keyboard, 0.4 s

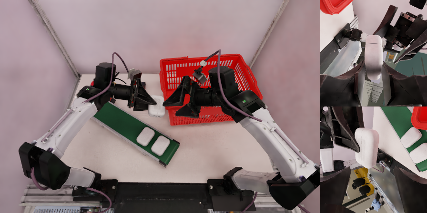R 35 522 352, -83 45 33, 51 85 10, 86. L -41 534 382, 96 27 3, 27 -96 4, 27. Camera 872, -2 83 56, 100 2 0

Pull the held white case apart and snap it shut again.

R> a6 f15 w6 k6 q8 j13 L> d5 f6 s5 l5 x27
